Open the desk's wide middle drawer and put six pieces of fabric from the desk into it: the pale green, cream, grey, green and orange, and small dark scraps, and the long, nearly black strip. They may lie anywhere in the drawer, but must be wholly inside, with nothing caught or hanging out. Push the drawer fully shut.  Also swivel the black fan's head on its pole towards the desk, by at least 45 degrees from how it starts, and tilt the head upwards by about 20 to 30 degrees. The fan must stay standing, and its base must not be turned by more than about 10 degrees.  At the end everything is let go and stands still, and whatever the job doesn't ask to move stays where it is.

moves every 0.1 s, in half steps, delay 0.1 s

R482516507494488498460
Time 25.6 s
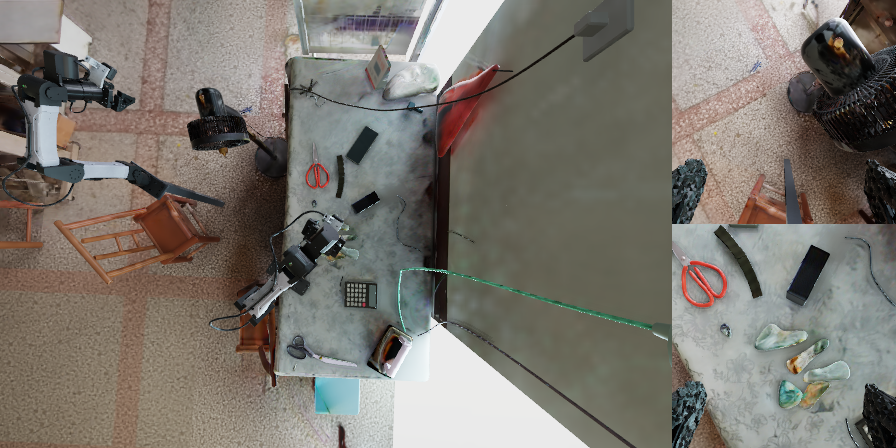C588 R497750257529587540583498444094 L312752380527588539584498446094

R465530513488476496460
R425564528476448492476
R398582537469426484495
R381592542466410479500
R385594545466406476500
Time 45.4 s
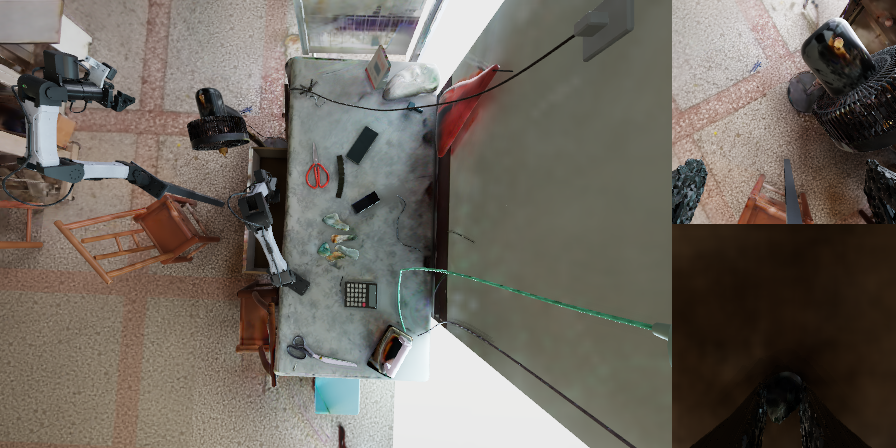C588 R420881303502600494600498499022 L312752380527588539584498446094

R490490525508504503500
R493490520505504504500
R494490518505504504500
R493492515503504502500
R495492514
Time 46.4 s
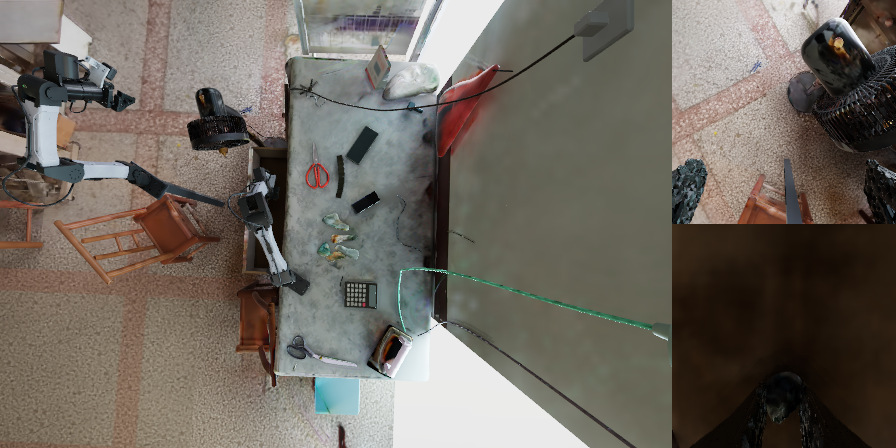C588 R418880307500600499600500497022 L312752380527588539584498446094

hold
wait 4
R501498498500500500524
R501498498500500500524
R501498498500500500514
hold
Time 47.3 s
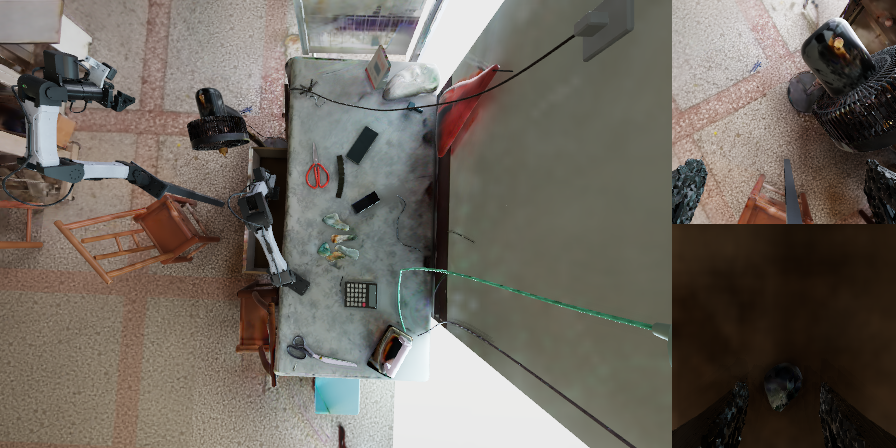C588 R418880307500600499600500497045 L312752380527588539584498446094

R501476498
R501456498
R501402498
R498348506
R495304516506500502500
R494292518506500502500
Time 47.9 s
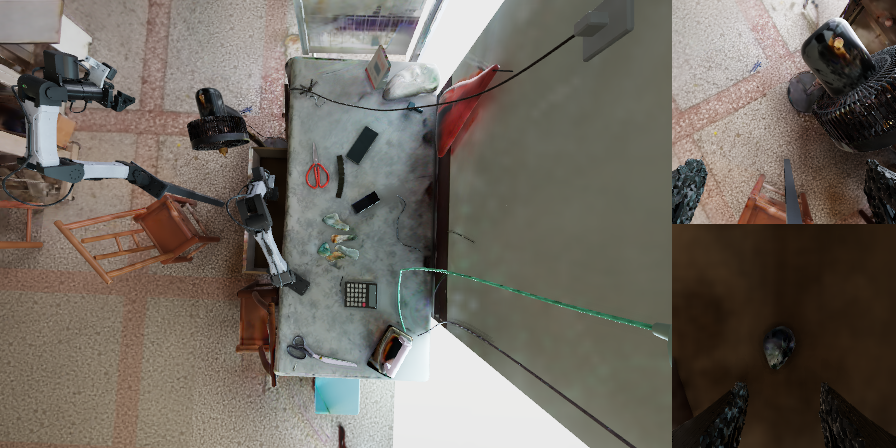C588 R419869305501600497600499497045 L312752380527588539584498446094

R500302500
R506312489
R523316493
R541314496
R586334506
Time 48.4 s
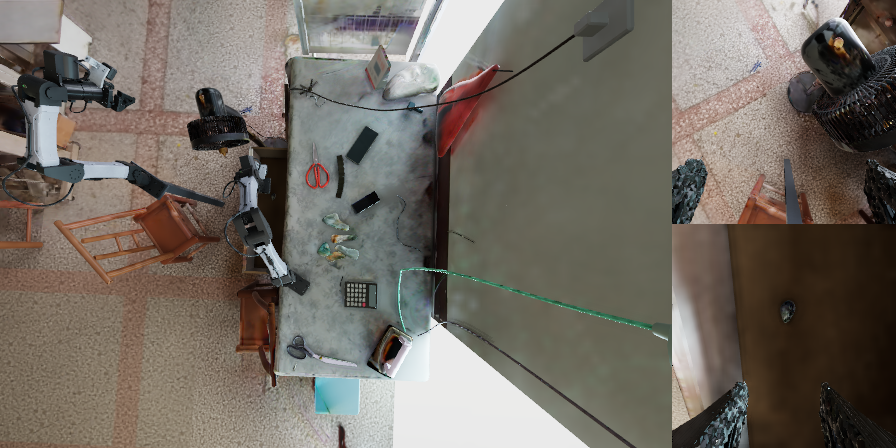C588 R418833309499600500600501496045 L312752380527588539584498446094

R625356508497502498500
R655394511
R667420513
R666436517498492499500
R665452521501490498500
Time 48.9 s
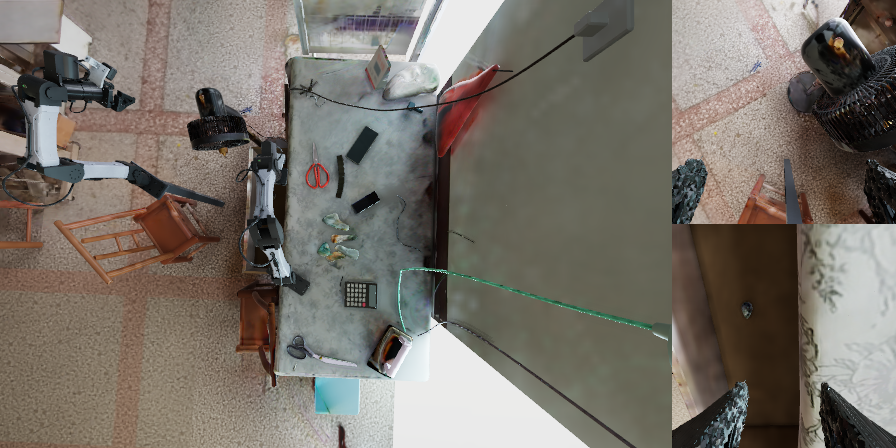C588 R444811314499600500599501489045 L312752380527588539584498446094

R664478523500488497500
R663504522498486496500
R660522522501482496500
R659524524508480493500
R655526528515480491500
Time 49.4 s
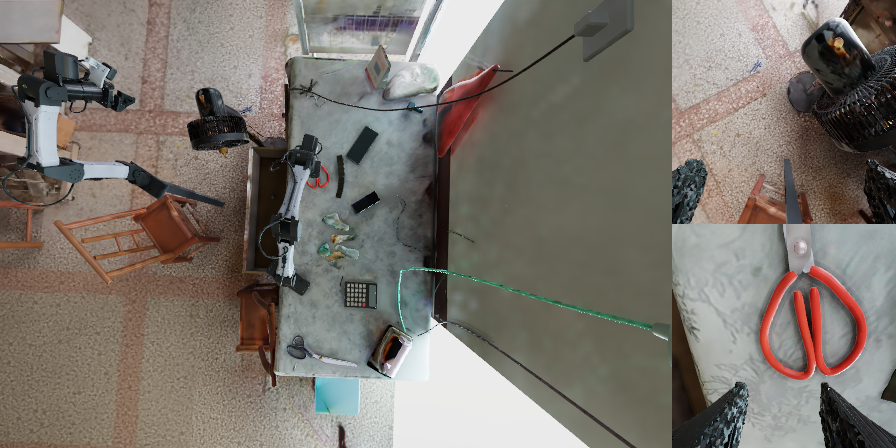C588 R478806320500600505599500489045 L312752380527588539584498446094

R653528534520480490500
R636530539524480488500
R621530546527480488500
R587522544525482491500
R563514546522484491500
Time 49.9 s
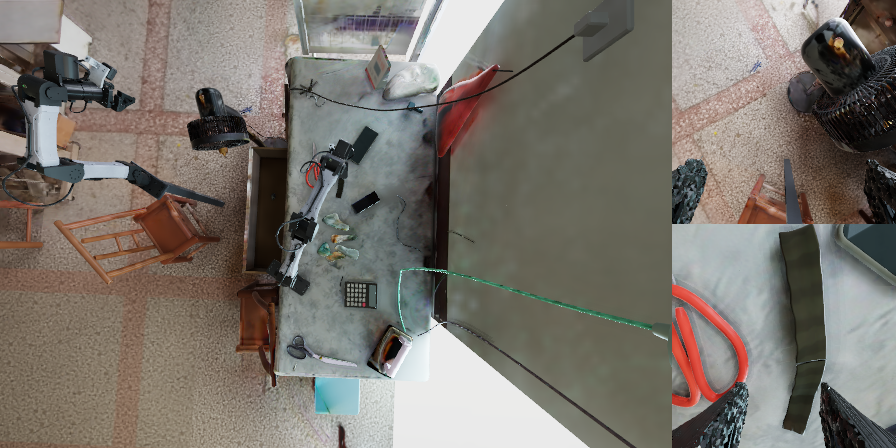C588 R505811322504599513600497495045 L312752380527588539584498446094

R537506541518486493500
R523504533514490495500
R516504528512492497500
R516504525510494497500
R517506523510496497500
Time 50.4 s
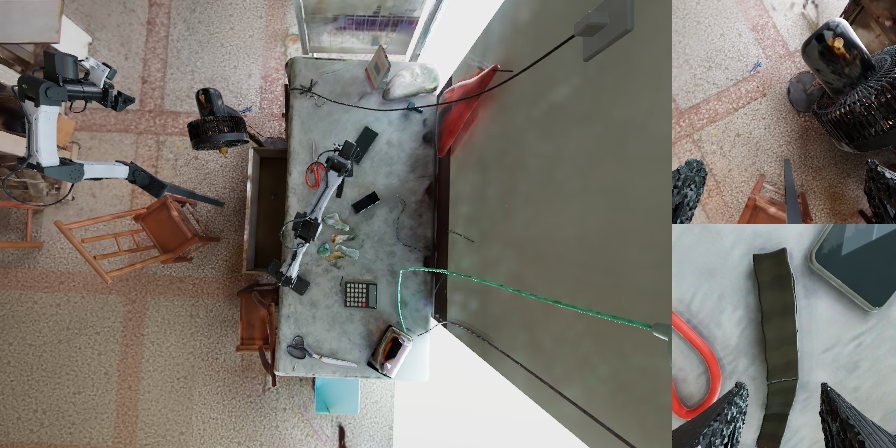C588 R509812324505598517600495500045 L312752380527588539584498446094

R517506521510496497500
R515508514507498498500
R511506509
R505508504
R499508502
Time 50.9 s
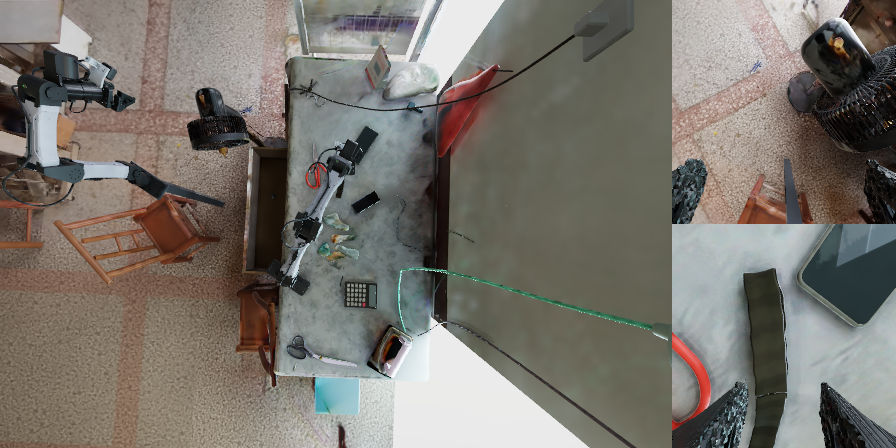C588 R511812327506597522600494501045 L312752380527588539584498446094

R497508498
R495508496
R496508495
R497504498
hold
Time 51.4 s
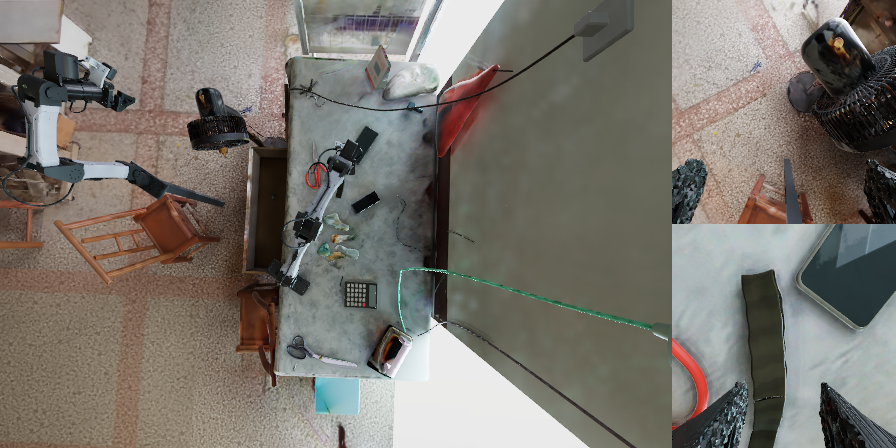C588 R512813327506597522600494501045 L312752380527588539584498446094

hold
hold
R498496499
R498496499
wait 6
R496506499498500503500
R494514498496502505500
R492532497493502510500
R490550497490502513500
R490556497490504513500
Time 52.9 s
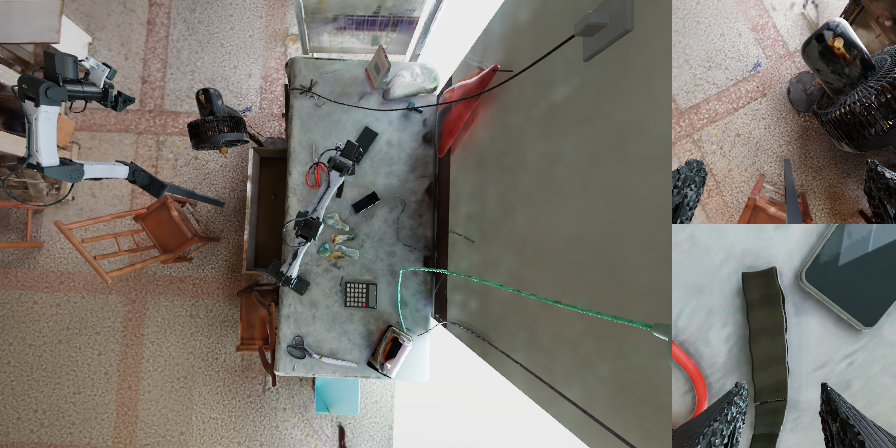C588 R511815327504598521600495501045 L312752380527588539584498446094

R492550494491504511500
R495530496495504506500
R497518498496504505500
R498512499498504503500
R498512499
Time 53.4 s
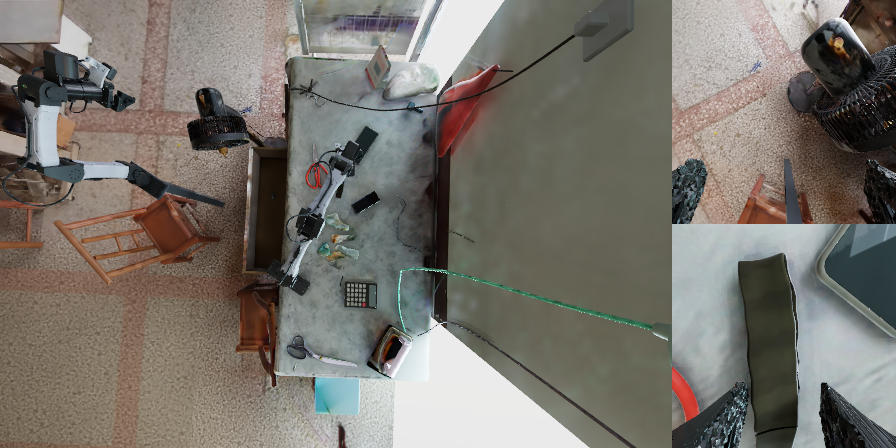C588 R510822327501599517600499501045 L312752380527588539584498446094

R498510499
R498508499
R498508499
R498508499
R498506499
hold
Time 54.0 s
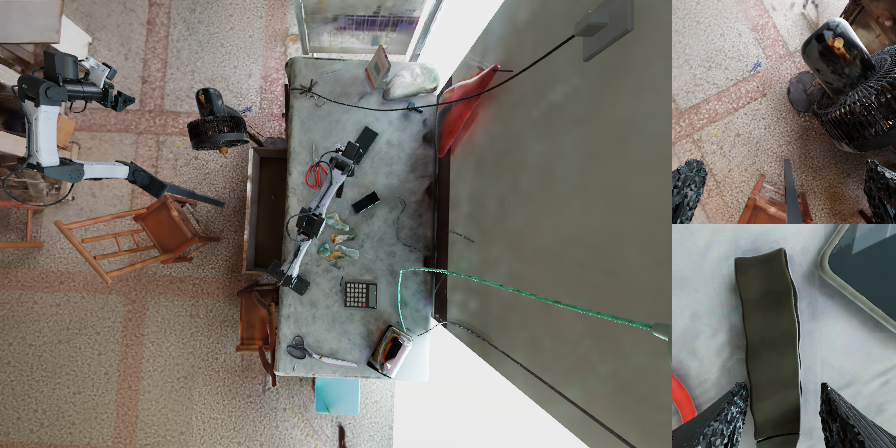C588 R510824326500599516600500500045 L312752380527588539584498446094

R500496500
R500496500
R500496500
R502496501
R502496501
R500496500
hold
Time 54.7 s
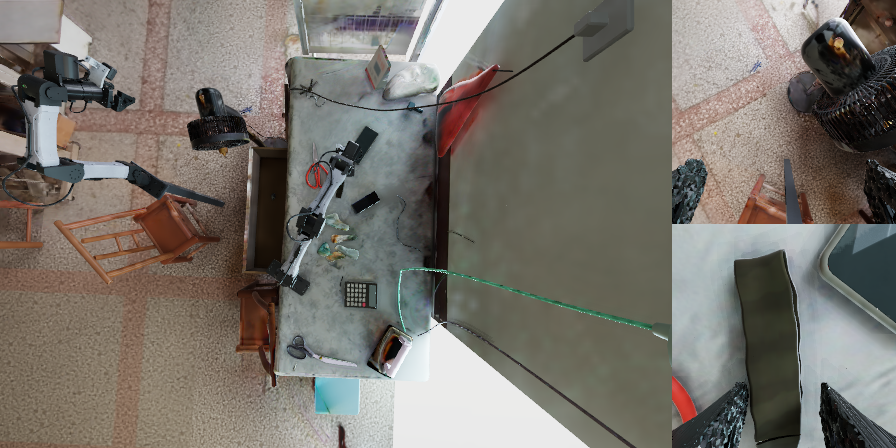C588 R510823327500599516600500500045 L312752380527588539584498446094

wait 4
R500502497499500502495
R500502497499500502495
R500500497499500502490
R501500498499500502490
R501500498500500500490
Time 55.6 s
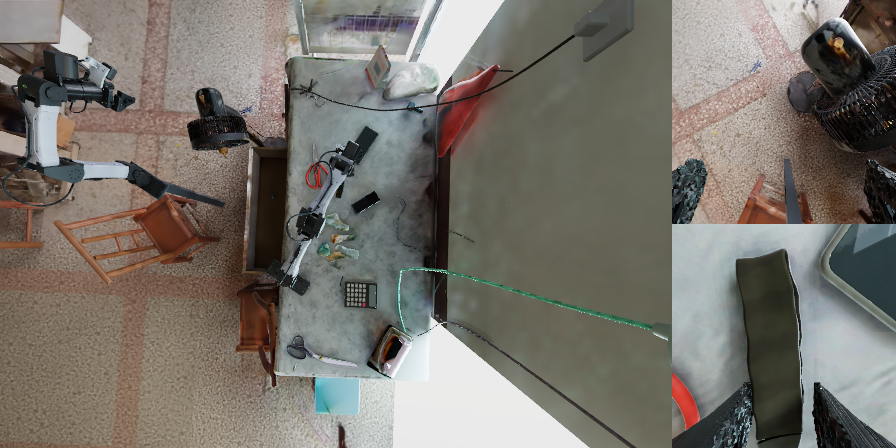C588 R510823326499599516600501500035 L312752380527588539584498446094

R503500502500500500490
R503500502501500498490
R503500502501500498490
R503500502501500498495
R502500501500500500495
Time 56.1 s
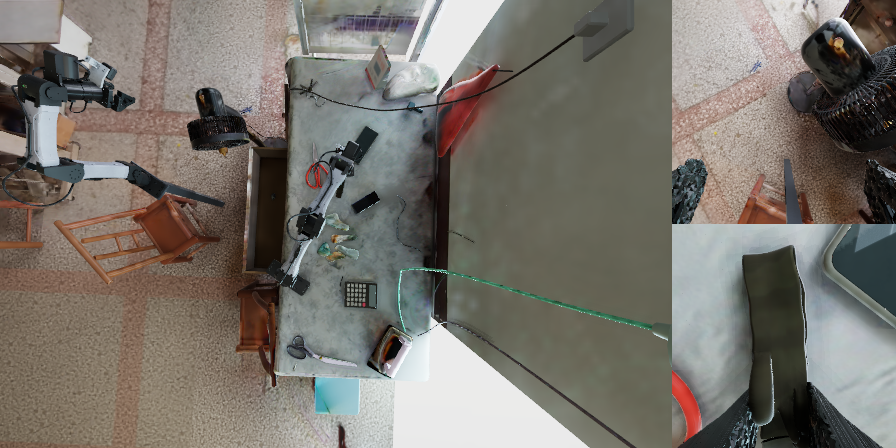C588 R510823326499599515600501500028 L312752380527588539584498446094

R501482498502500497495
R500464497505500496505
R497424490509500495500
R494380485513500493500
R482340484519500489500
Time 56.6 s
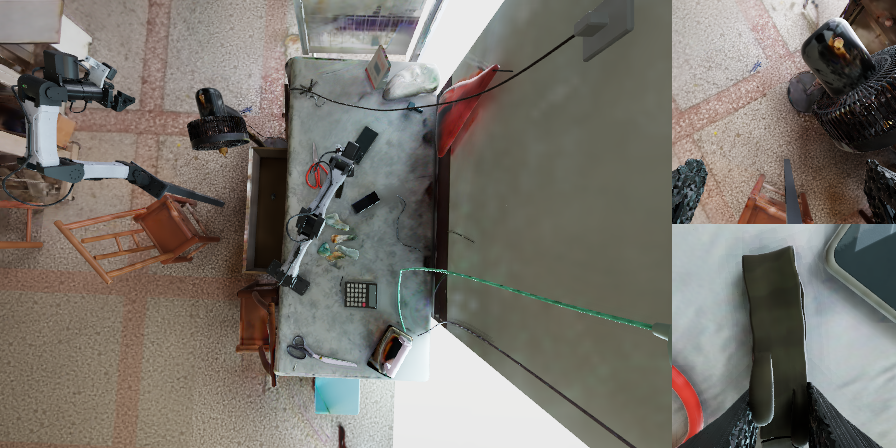C588 R509822325499599515600501500028 L312752380527588539584498446094

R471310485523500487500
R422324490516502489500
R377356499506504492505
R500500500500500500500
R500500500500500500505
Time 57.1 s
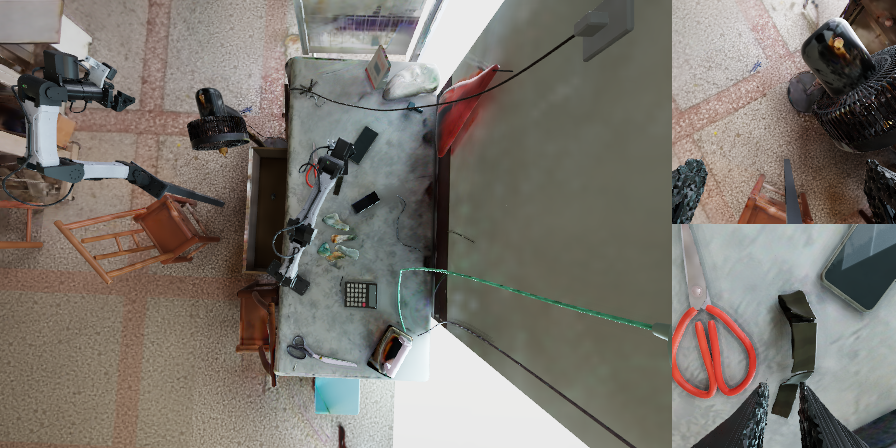C588 R500797325503597524600497500020 L312752380527588539584498446094

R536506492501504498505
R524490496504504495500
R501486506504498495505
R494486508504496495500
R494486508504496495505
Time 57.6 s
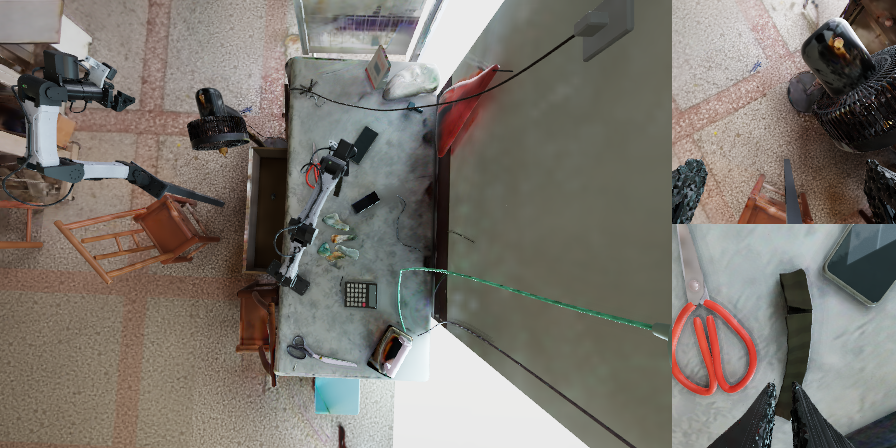C588 R504800323501597522600499497012 L312752380527588539584498446094

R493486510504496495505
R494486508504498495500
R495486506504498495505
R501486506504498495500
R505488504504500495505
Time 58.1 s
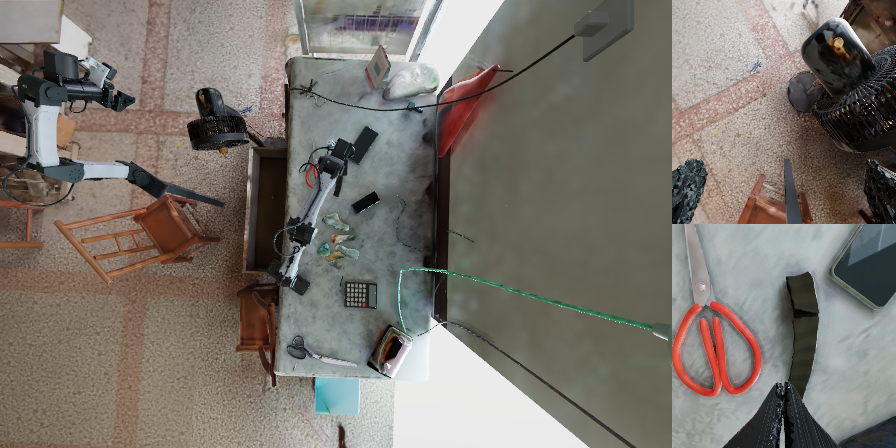C588 R502800324501597523600499498003 L312752380527588539584498446094

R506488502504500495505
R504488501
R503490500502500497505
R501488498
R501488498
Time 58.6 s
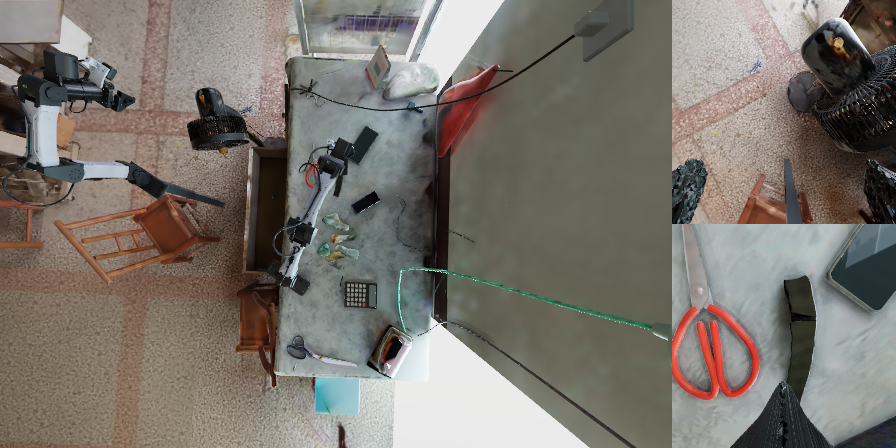C588 R502799325502597523600498498000 L312752380527588539584498446094

R500490497
R500496497
hold
R500504500
R500504500
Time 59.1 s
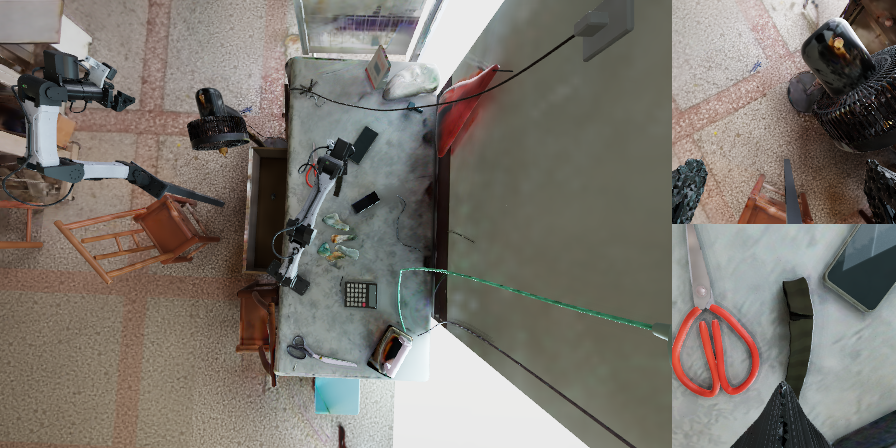C588 R502798324503597525600497498000 L312752380527588539584498446094

R503512502499500502540
R508520503497500500540
R515540507497500500534
R523560510497500500513
R527580514496500499506
R532594514494500501500
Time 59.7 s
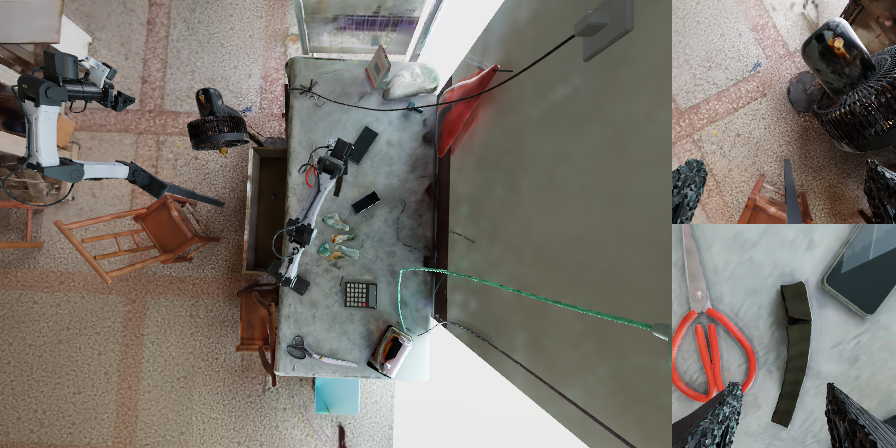C588 R503799325504597526600496499052 L312752380527588539584498446094

R537602514492500501500
R537616511490500503500
R532622502485502506500
R522616497485502506500
R516602495485502506500
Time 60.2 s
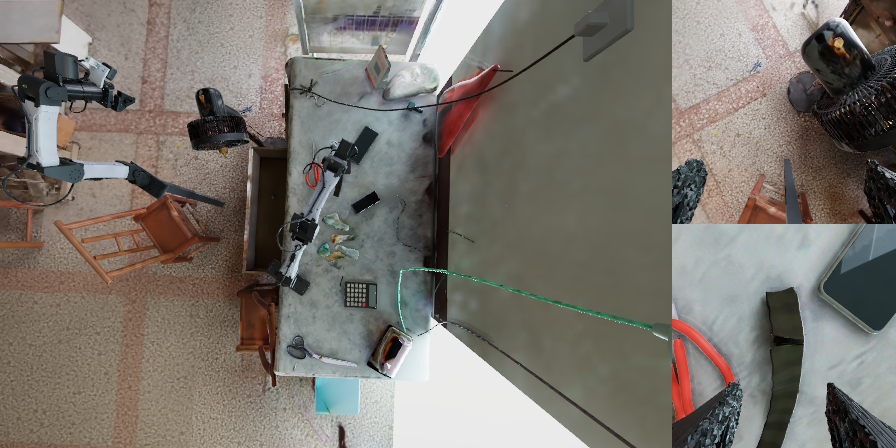C588 R507810328504597524600496501052 L312752380527588539584498446094

R512592494487502507500
R510580493487502507500
R510572493488502506500
R510558493491502505500
R510546493492504504500
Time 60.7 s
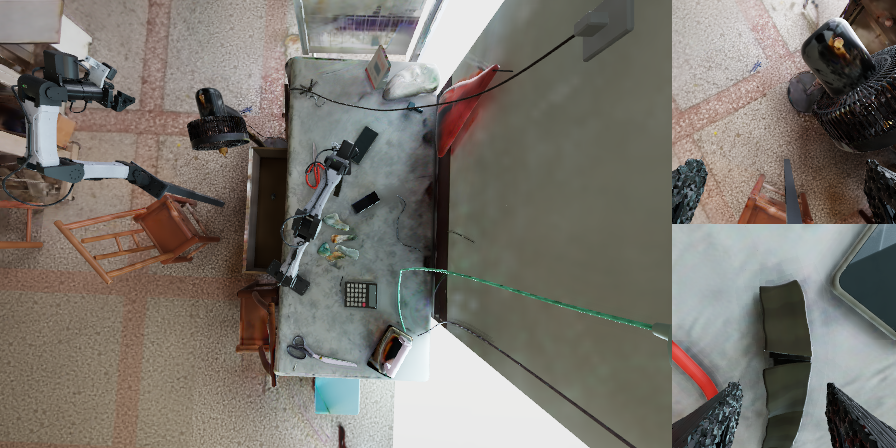C588 R507819328502598520600497501052 L312752380527588539584498446094

R512540494495504504500
R512540494495504504500
R510540493495504504500
R509542492492504504500
R509540492492502504500
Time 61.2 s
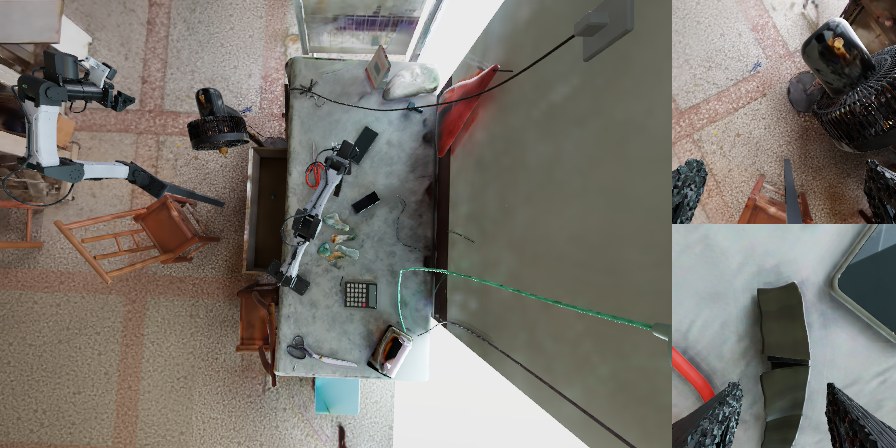C588 R507820328503598521600497501052 L312752380527588539584498446094

R506534492492502504500
R502514494
R500494497
R497486500
R497490498
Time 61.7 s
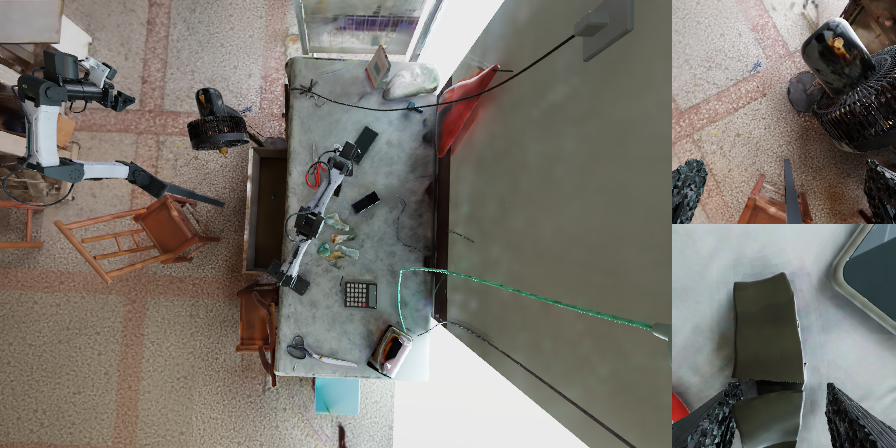C588 R509825328501598518600498500052 L312752380527588539584498446094

R495492496
R497492498
R497496498
R497496500
R499496502
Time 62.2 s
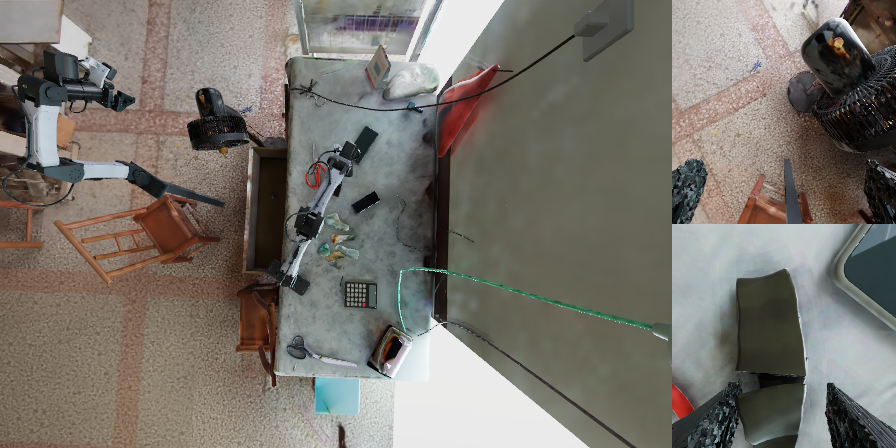C588 R509825327501599517600499500052 L312752380527588539584498446094

R499496502
R499496502
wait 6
R499496502503500500495
R499496502503500500495
R500498500501500498490
R502492504503500500490
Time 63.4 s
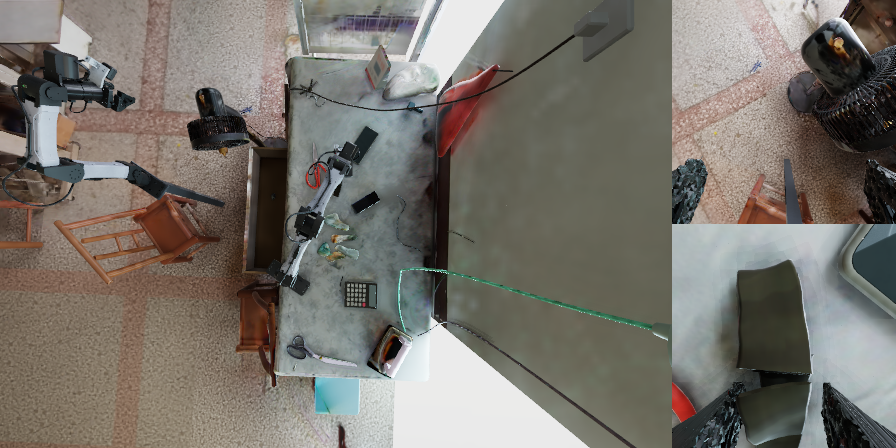C588 R508826326500599515600500500046 L312752380527588539584498446094

R502488507504500498490
R502488507504500498490
R502488507504500498490
R504490505504500498490
R502492504503500500490
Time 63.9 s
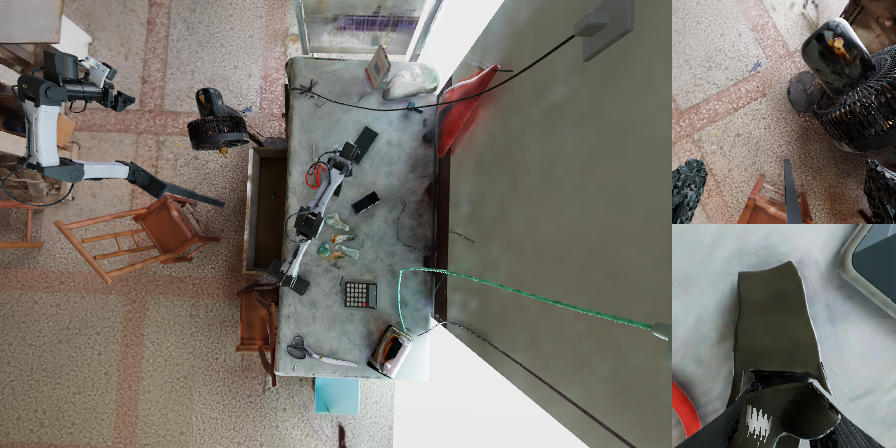C588 R508825327501599516600499500029 L312752380527588539584498446094

R500498503503500500495
R498502499500500500495
R498504499499500502495
R498504499499500502505
hold
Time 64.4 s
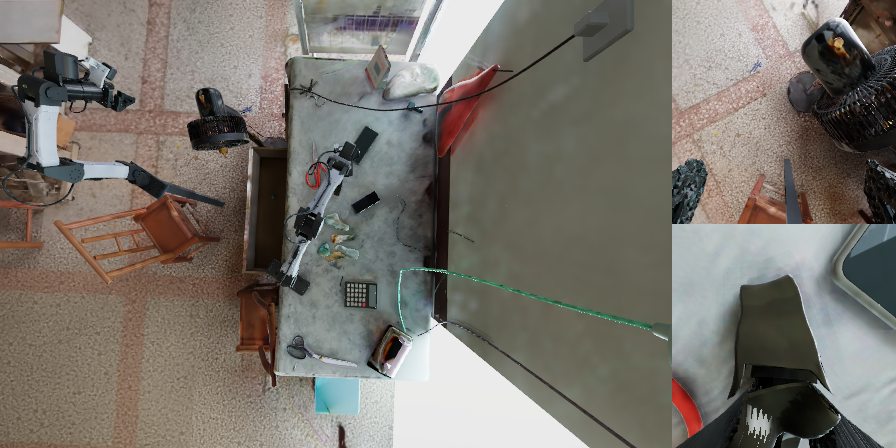C588 R509824327501598518600498500029 L312752380527588539584498446094

hold
R498486496500500500500
R498468493503500500500
R494426488508500496500
R491388483512500494500
R482358481513500493500
R473352479513500493500
R426384481504504498500
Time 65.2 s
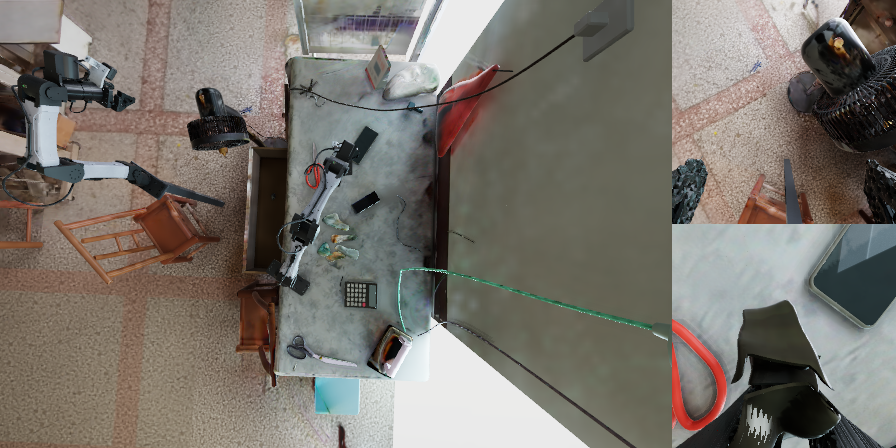C588 R508806327506596526600494500029 L312752380527588539584498446094

R386412488496506502500
R337452498488506506500
R315480501483506509500
R315498494480510510500
R325504484480514510500
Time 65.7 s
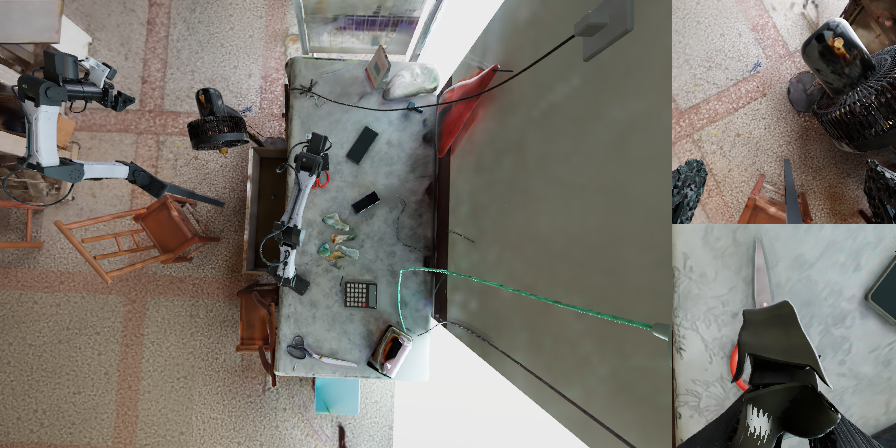C588 R481791328504596526600495502029 L312752380527588539584498446094

R333504477483514509500
R334504476485514509500
R333508475488514509500
R331512473490512507500
R346544474488512506500
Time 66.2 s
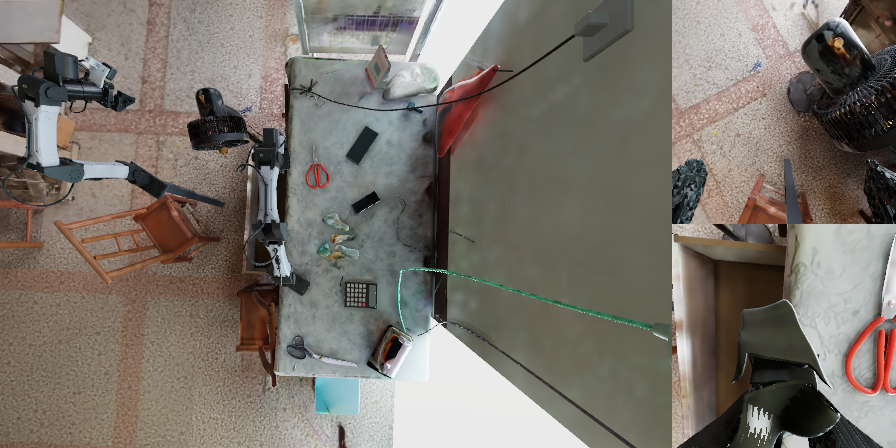C588 R443792328498598520600502502028 L312752380527588539584498446094

R360576475485512503500
R408632482480514500500
R447672497482514497500
R481710505479512494500
R500730513480510493500
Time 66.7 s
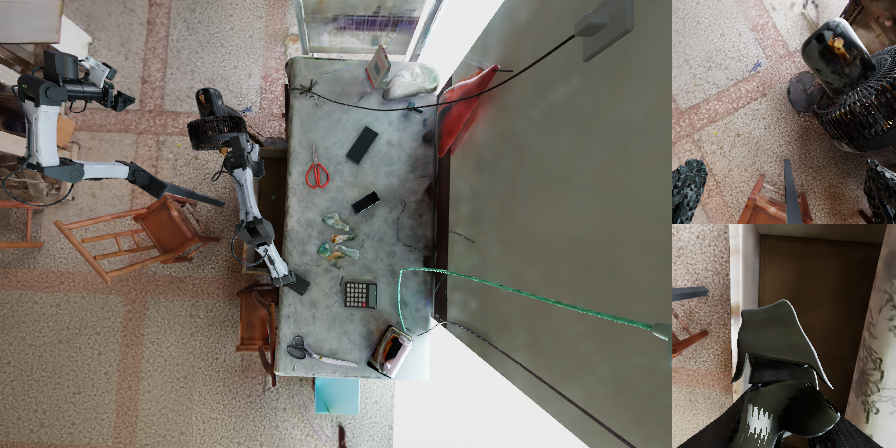C588 R418806322496599511600504501028 L312752380527588539584498446094

R503734512480506493500
R504730508482504494500
R504714505486504495500
R506704499489502494500
R505678494492502497500
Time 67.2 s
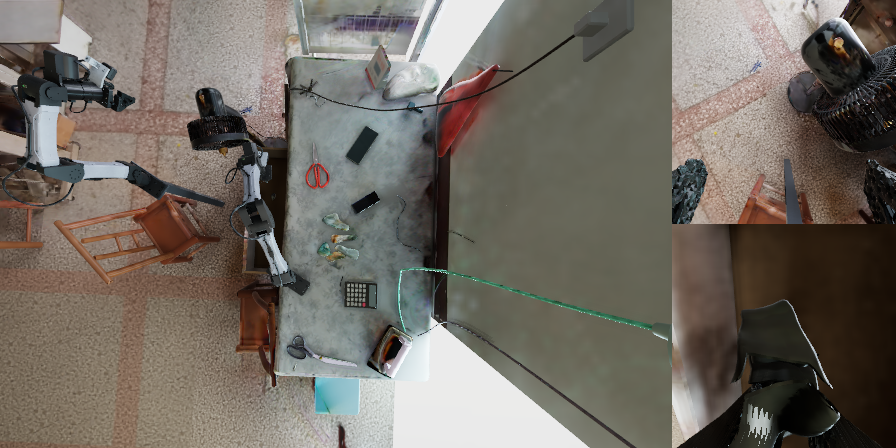C588 R418844324499600502600502498028 L312752380527588539584498446094

R506660489495502496500
R507626488495502496500
R507602485494502498500
R510578480492502497500
R509562479491502495500
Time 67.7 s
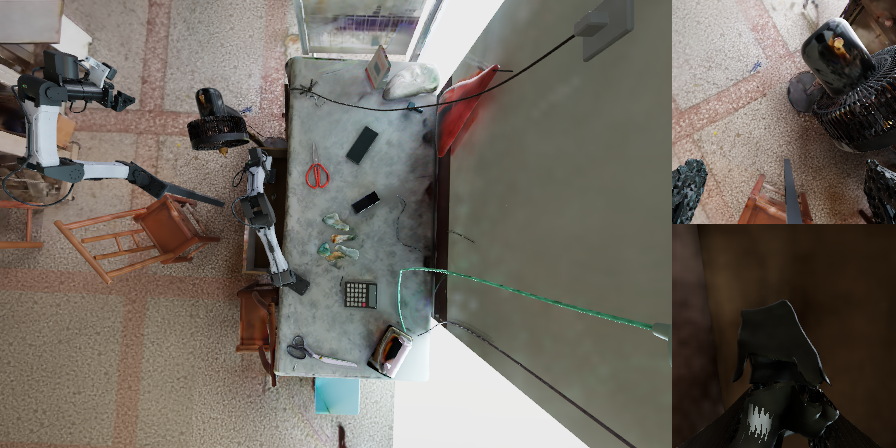C588 R417862326499600503600502498028 L312752380527588539584498446094

R508554476491502495500
R510554475488502496500
R511554473488502496500
R511554473488502496500
R508544476491502495500
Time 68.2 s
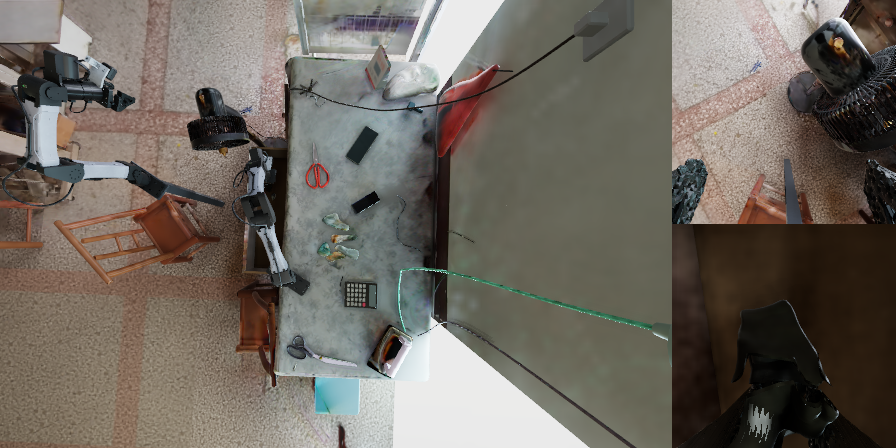C588 R417865325499600502600501498028 L312752380527588539584498446094

R507526485495502496500
R502508497
hold
hold
hold
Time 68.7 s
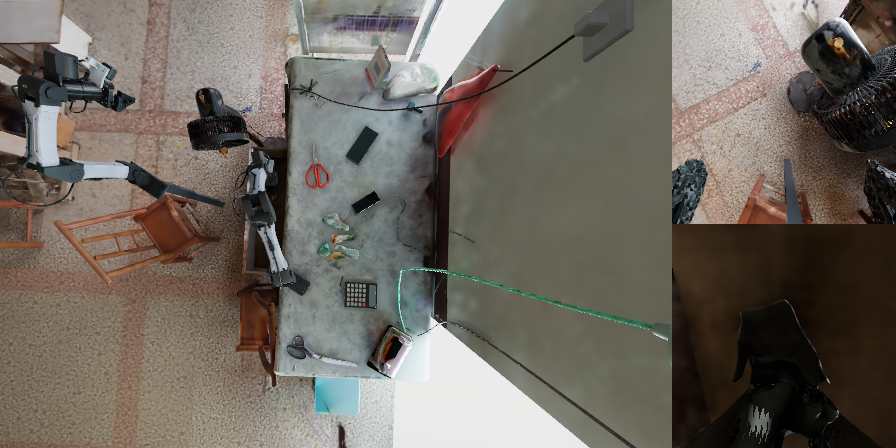C588 R418869323500600499600500497028 L312752380527588539584498446094

R502500497
R502500497
R501500496
R501500496
R501500496
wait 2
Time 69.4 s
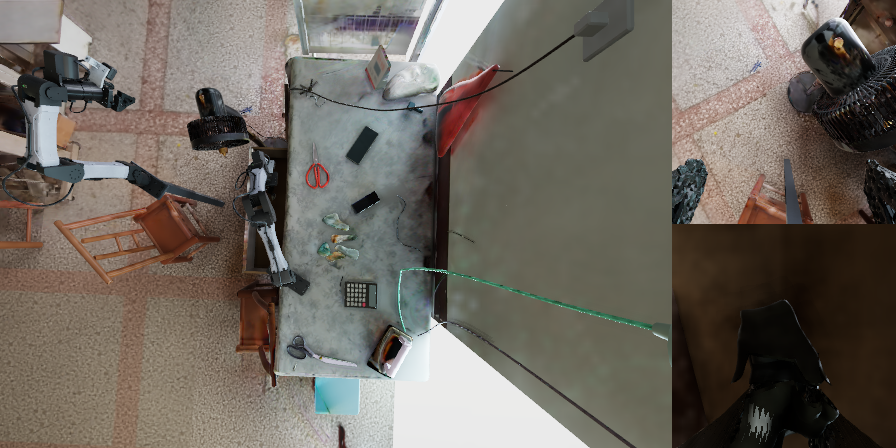C588 R419870323501600499600499497028 L312752380527588539584498446094

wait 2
R499496502
R499496502
R499496502
R499496502
R499496502500500500540
R500494503500500500540
R500496503500500500540
R500496503500500500519
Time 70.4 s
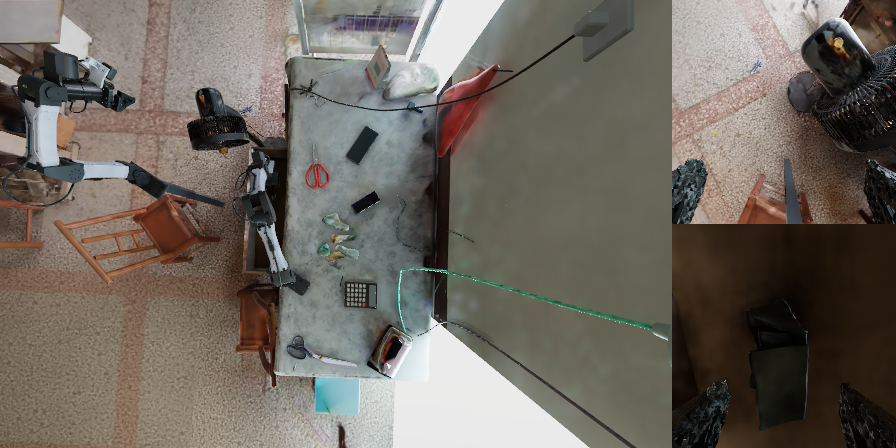C588 R419870322501600499600499497072 L312752380527588539584498446094

R499472502500500500510
R498448503
R499392502
R498334506
R499288512
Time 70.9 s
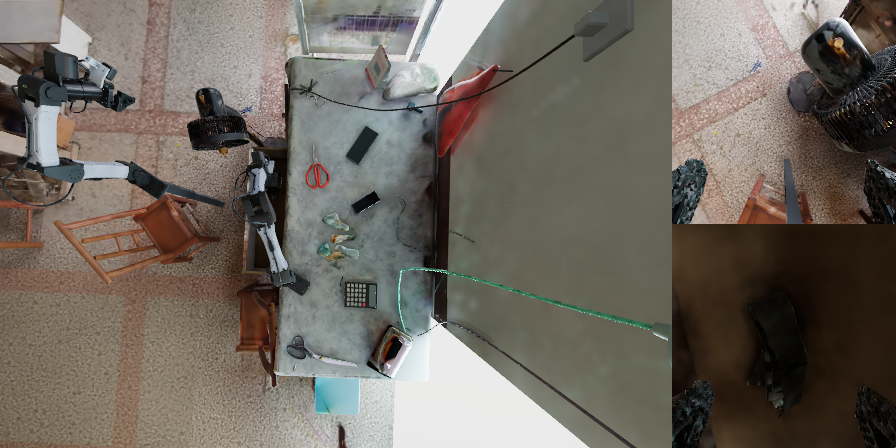C588 R419866321501600497600499497086 L312752380527588539584498446094

R498270509
R517280498502508501500
R537296475496518502500
R583332451490542500500
R624356437490564500500
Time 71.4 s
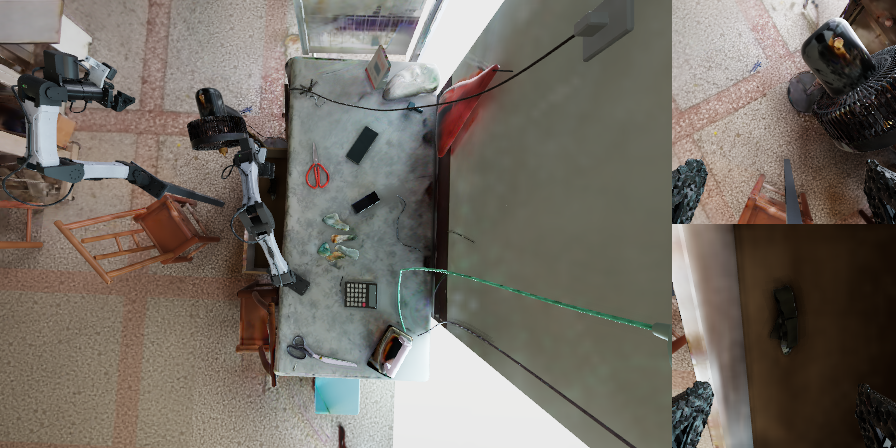C588 R419827325499600503600501493086 L312752380527588539584498446094

R657390427492586501500
R669418418492598501500
R666444413494604501500
R657458414496608502500
R649468408502610501500
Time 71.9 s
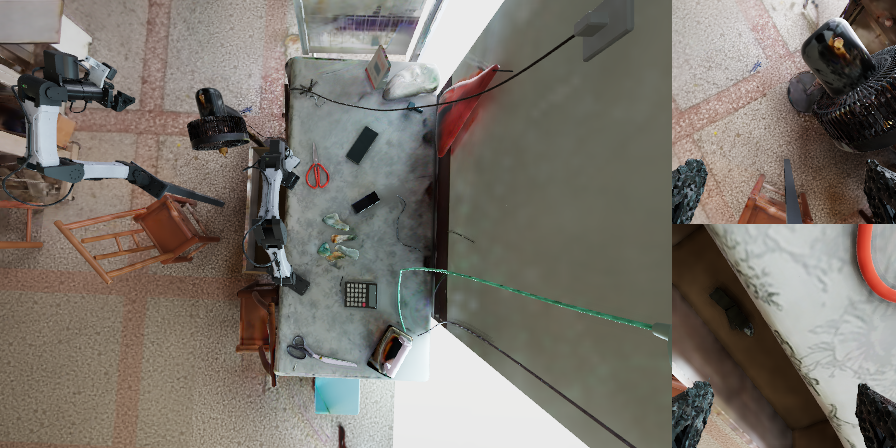C588 R451810312500600498581499441086 L312752380527588539584498446094

R646472413506614499500
R639484408511616499500
R634496411516616495500
R624514408522616494500
R617526411525614491500
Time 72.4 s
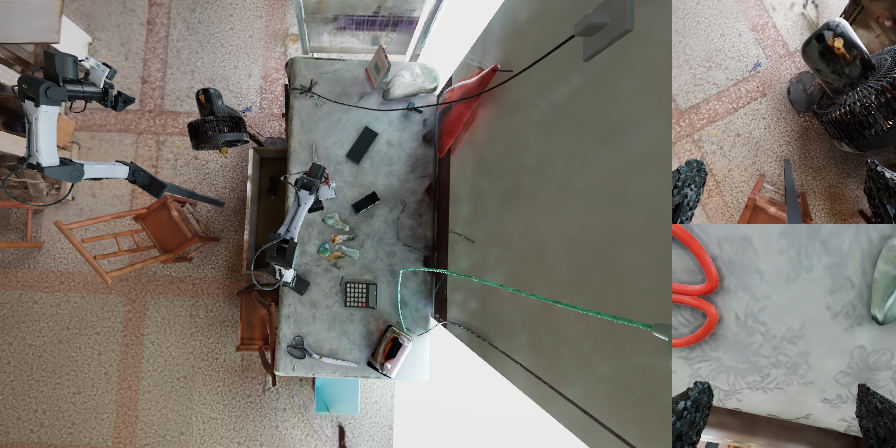C588 R481809289499600496519497402086 L312752380527588539584498446094

R605528427527602491500
R594524444527590488500
R570514471524566488500
R550504488521548489500
R532494504517528491500
